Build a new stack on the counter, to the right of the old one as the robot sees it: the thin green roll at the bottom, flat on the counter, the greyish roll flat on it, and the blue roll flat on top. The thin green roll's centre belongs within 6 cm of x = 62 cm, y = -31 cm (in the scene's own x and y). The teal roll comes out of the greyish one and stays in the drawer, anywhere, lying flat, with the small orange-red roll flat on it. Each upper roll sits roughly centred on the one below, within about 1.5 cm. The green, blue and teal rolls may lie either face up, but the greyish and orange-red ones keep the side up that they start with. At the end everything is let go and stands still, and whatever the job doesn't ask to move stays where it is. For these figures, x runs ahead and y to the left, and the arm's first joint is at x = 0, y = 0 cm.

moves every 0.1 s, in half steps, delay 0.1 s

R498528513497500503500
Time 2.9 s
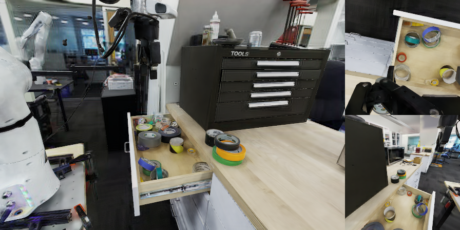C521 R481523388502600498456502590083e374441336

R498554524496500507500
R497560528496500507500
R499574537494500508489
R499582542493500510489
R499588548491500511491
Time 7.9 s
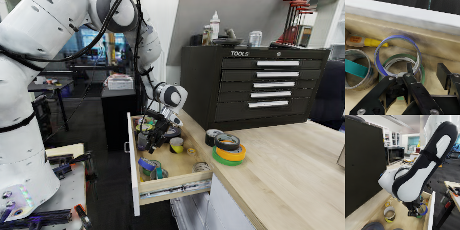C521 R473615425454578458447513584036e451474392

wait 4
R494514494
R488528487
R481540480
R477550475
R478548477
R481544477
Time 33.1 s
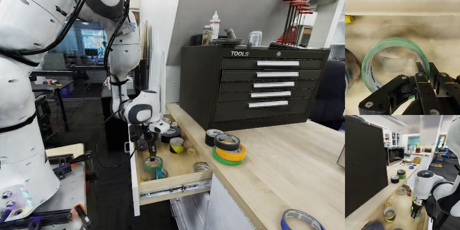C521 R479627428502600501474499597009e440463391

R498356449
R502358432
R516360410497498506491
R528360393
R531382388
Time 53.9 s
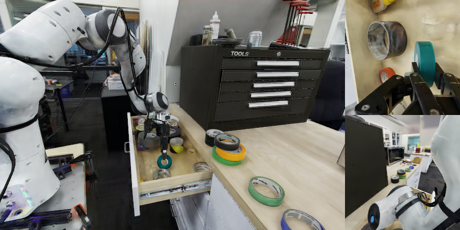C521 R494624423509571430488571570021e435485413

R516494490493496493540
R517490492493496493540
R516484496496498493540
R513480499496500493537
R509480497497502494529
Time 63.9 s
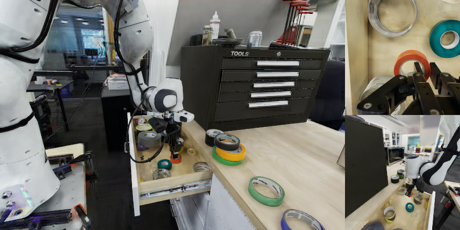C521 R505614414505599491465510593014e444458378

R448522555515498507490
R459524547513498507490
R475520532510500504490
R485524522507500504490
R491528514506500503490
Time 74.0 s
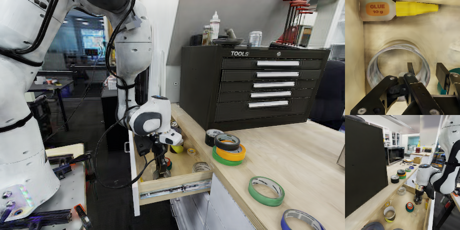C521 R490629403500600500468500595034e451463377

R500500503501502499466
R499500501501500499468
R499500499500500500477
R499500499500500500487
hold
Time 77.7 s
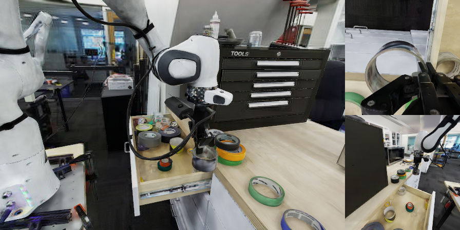C521 R526578370504600499469502595003e430443354

R569486473504498507497
R573484475504496507497
R584482472504496507497
R570484478504496507497
R573486478505496509497
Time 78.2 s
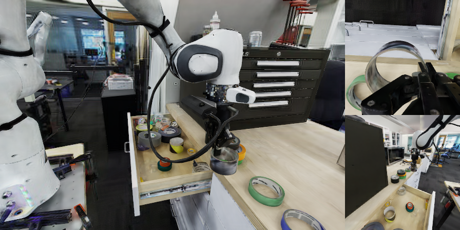C521 R539575363504600498470503595003e437446353

R578488478505496509497
R588486477507496507497
R573488483507498507497
R577498482507498507497
R578504483507496507497
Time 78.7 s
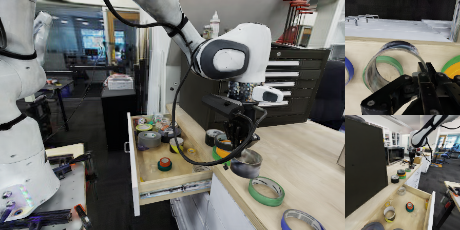C521 R552573357503600498470503595003e445451352

R581508483506496506497
R574508485507496507497
R555520491507496507497
R540528498507496507497
R527530502507496507497
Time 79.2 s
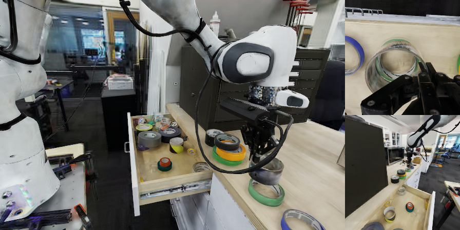C521 R564575353503600497470503595003e453458351

R518526505507496507497
R514520506507496504497
R513516505507498504497
R511512503507498504497
R511512503507498504497
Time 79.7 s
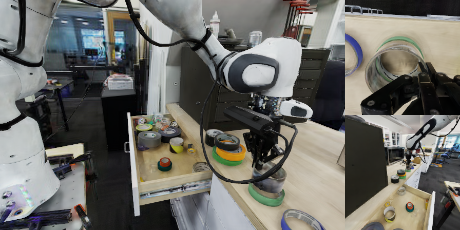C521 R566580353502600497469503595003e457462351

R511512503508498503497
R510508504507498502497
R508504506507496502497
R510500507507496502497
R510496507507496502497
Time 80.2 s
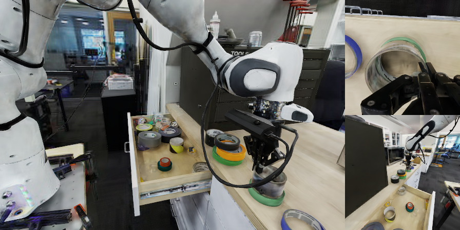C521 R566583352501600497470503595003e459464351

R510496507507496502497
R508496506507496502497
R506498506507498502497
hold
R498500504
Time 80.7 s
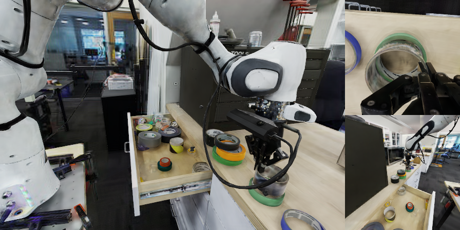C521 R568582353502600499468501595003e459464351

R496500504
R496498504
R496498504
hold
hold
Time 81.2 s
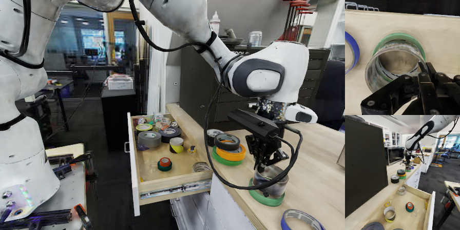C521 R568582353501600501468499595003e459465350

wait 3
R500504500
R500508500
R503510500
R503514500
R503514500
R506512500
R506508500
R508506500
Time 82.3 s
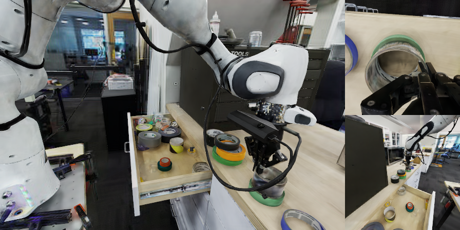C521 R567584353500600501468499595003e460465350

R508504500499500499527
R508504500499500499527
R508504500499500499526
R506504500499500499517
R503504500499500499509
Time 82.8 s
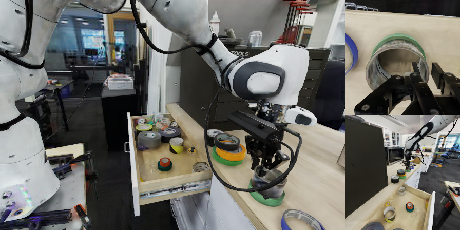C521 R568584353500600501468499595025e460466350

hold
hold
hold
hold
hold
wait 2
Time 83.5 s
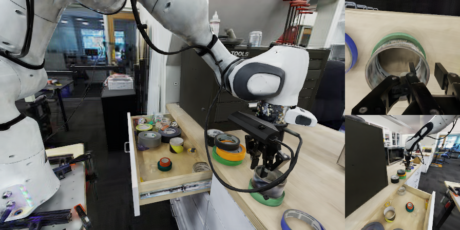C521 R568584353500600501468499595030e460466350

R500472497
R499444496
R505416470
R505392445
R503408417
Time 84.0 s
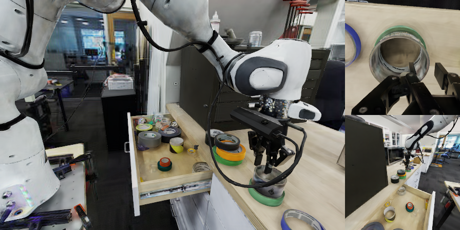C521 R571579353503600501468500595030e460465350

R504434400500500506500
R502464398501498507500
R505490401501496507500
R511506407501496507500
R516514413501496507500
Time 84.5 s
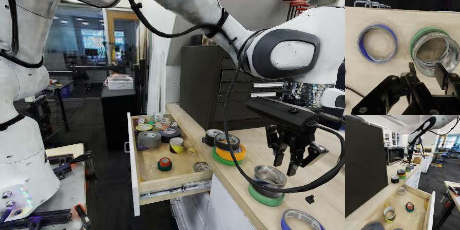C521 R574569336503600499470502595030e459464345

R520524414503496506500
R522528413503496506500
R522528416504496507500
R522534418506496506500
R520538428506498506500
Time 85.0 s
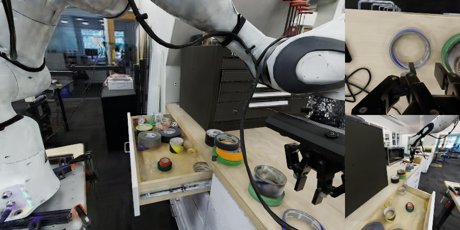C521 R578573319503600498469503595030e463470339

R518538438506498506500
R515534452506498506500
R512532469507496504500
R506530483506496503500
R502526490506496503500
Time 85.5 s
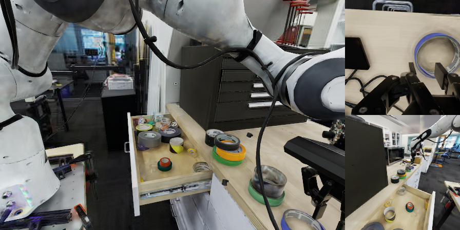C521 R581581308502600498470503595030e468478335

R500522494506496503500
R503518494506498503500
R502516493
R503516492
R500516492
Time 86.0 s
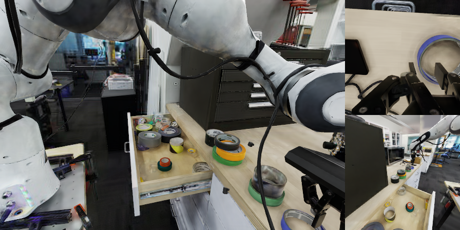C521 R581585307501600498469502595030e469481334

R502510493
R500506494
R502500496
hold
hold
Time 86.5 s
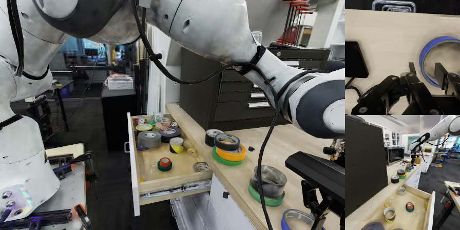C521 R581587307500600498470502595030e470483334

hold
hold
hold
R497500500
R496500501
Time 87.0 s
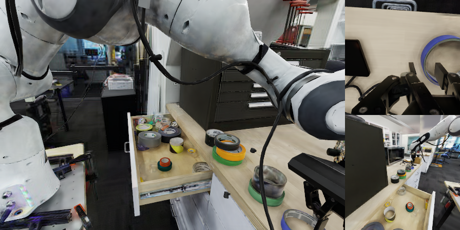C521 R582587306501600500469500595030e470483333

R497500503
hold
hold
hold
R499514501
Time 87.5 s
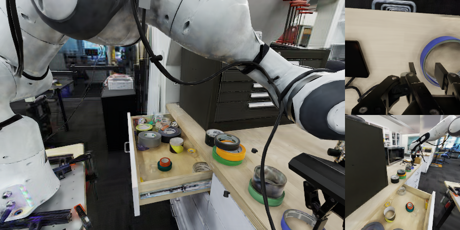C521 R581587306500600501468499595030e470484333

R500526503
R500534503
R503538503
R507532502
R510526502
R514518500499500493500
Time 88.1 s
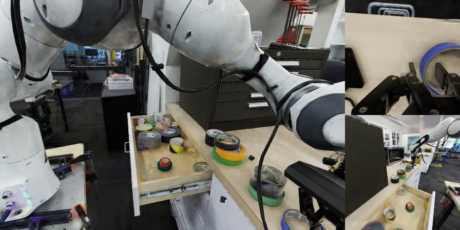C521 R579593307497600501469498595030e471486333

R514512500499500493500
R514506500499500493500
R511504500497500494500
R511502500497500494500
R511502500497500494500
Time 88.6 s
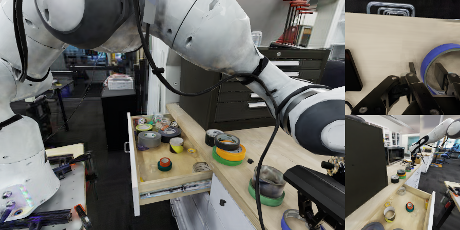C521 R580594307498600501469498595030e471487333

R508504500499500496470
R504504502499500496470
R500504500499500499472
R497502500500500500481
R494500500500500500491
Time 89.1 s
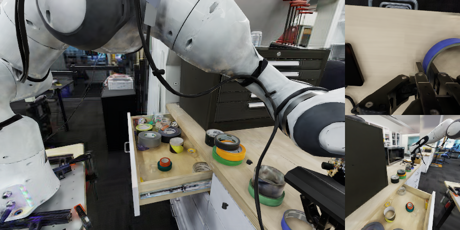C521 R582595307501600500468500595007e472487333

R494500500500500500494
R494498500500500500494
R494498500500500500494
R494498500
R494498500
R494498500
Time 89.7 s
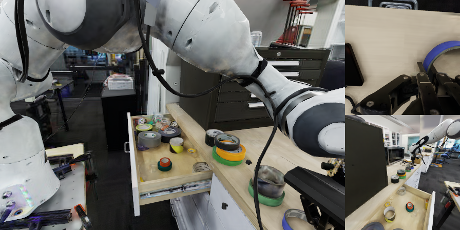C521 R582595307501600500468500595006e472487333

R494498500
R494472500
R496446501
R497398503
R494358508
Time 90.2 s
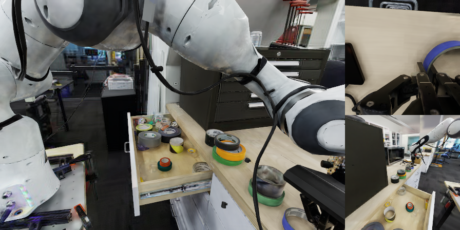C521 R582592307502600500468500595006e471485333

R487332521
R481322532
R473364559500500506494
R467410578500500506494
R464452590498502507494
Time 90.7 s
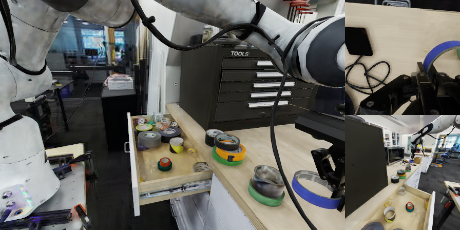C521 R582566311503600501467500594006e465474336

R463496591498502507494
R466520583498504507494
R473530570
R482528556
R489514535
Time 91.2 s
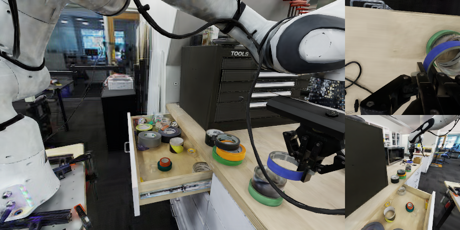C521 R576567328500600502467498594006e462467342

R494512522
R498510516
R501512513
R501512513
R504508513
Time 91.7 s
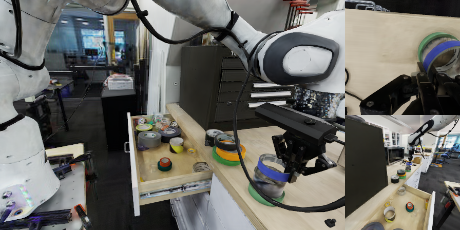C521 R574572332499600502468498595006e461467344

R507506513
R508506512
R508506512
R510506510
R511500506
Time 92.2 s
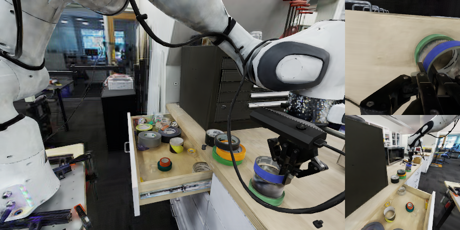C521 R573575334499600502468498595006e461467344

R513496505
R513494502
R513492502
R513492502
R513492502
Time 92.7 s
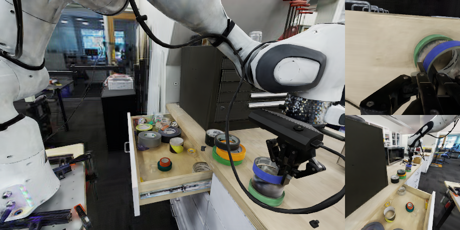C521 R573576335499600501468499595006e461467345

R511494500
R510494499
R507496499
R504500499
hold
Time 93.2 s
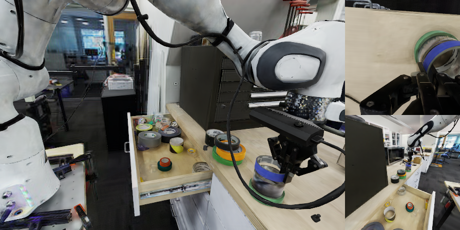C521 R574575335501600500469500595006e461467345

R499504499
R499504499
R499504499
R499504499
hold
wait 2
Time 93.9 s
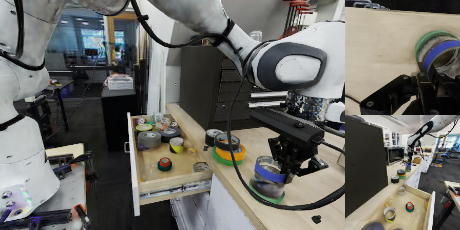C521 R574575335501600500469500595006e461467345

hold
hold
hold
hold
hold
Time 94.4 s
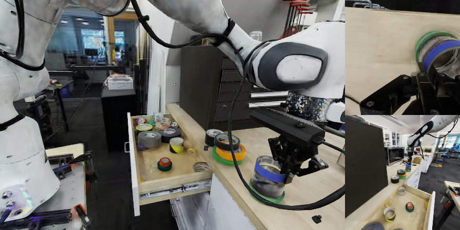C521 R574575335500600500469500595006e462467344

hold
R501506499
R503512500
R504514499
R504514499
R506510500
R506504500
R506502500500498497524
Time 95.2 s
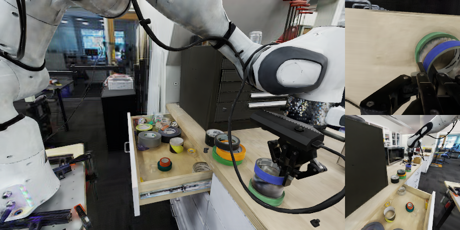C521 R574577335499600500469499595006e462468344

R504500499500498497524
R504500499500498497524
R504500499500498497515
R504500499500498497506
R504500499
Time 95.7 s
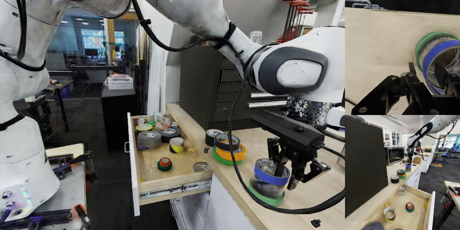C521 R574577335499600500469499595030e463469344

hold
hold
hold
hold
R499502501
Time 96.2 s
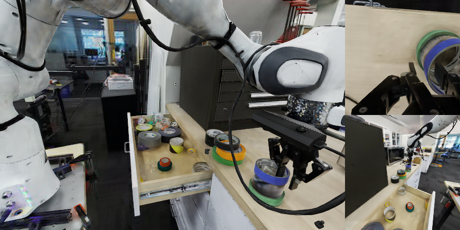C521 R575577334500600500468500595030e462468344

R496504501
R496478501
R497452500
R487412501500502500540
R474376502501502501540
R449374504501502504540
R428384505500502506540
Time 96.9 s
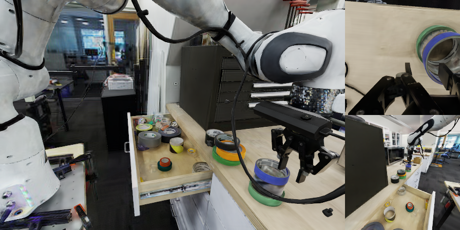C521 R576568334503600500468501595045e460466344

R431424505500500506534
R440458504501500507525
R453484503500500508517
R465494503500500508508
R472496502500500506500
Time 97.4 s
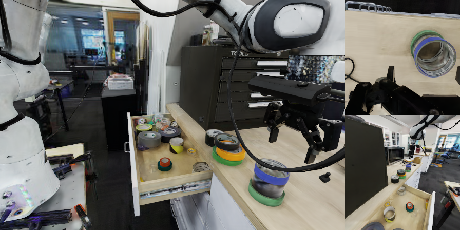C521 R571556335503600501468500595083e453458345

R474492502
R479490501
R483488502
R490490501
R496496501
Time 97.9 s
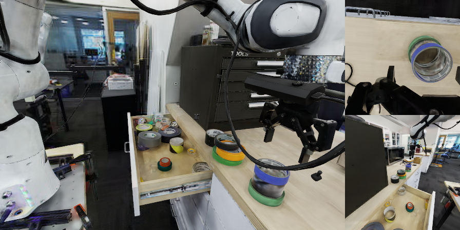C521 R568556335501600501468500595083e452457345

hold
R503504500
R504504499
R504504499
R506502497
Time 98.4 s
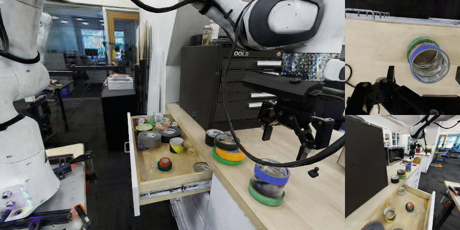C521 R567555335501600501468500595083e451456345

R506502497
R506502497
R506502497
R506502497
R506502500
R506502500
R506502500
R506502500
R506502500
R506502500
R506502500
R506500500
R506500500
R504500499
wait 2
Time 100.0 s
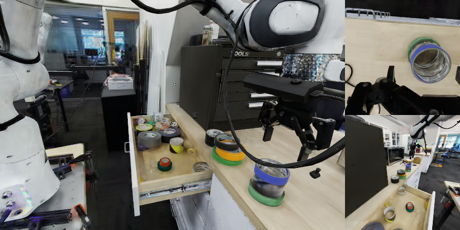C521 R567556335501600500468500595083e451456345

hold
hold
hold
hold
hold
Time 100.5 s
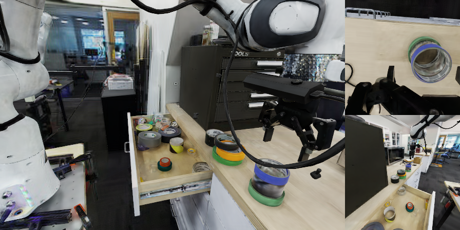C521 R567556335501600500468500595083e451456345

hold
hold
hold
hold
hold
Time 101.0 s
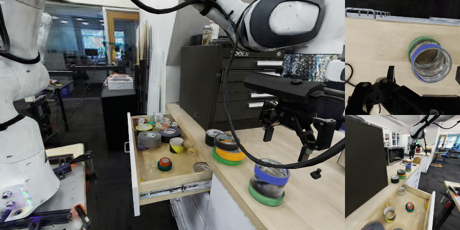C521 R567556335501600500468500595083e451456345

done
